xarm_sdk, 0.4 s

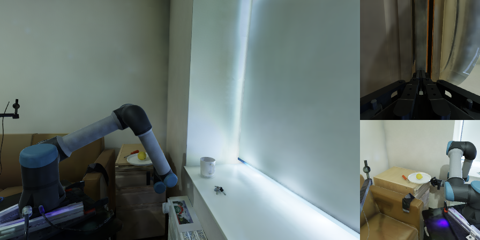R 725 88 -8, 64 77 0, 0 0 100, 1. Camera -195 -844 549, 79 60 -13, 61 -79 2
arm.set_servo_cartesian([725.1, 88.0, -8.3, 90.2, -0.1, 140.3])
arm.set_gripper_position(11)

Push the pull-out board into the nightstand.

arm.set_servo_cartesian([715.0, 83.1, -7.7, 90.1, 0.2, 140.2])
arm.set_gripper_position(0)
